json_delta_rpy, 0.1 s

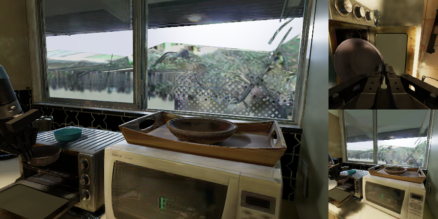R 400 132 275, 30 4 -95, -94 -11 -31, 4. Camera 25 -595 546, 86 48 -16, 49 -87 1

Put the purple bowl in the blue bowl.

{"arm": {"position": {"x": 1.3, "y": 1.2, "z": 5.4}, "grip": 0.00}}
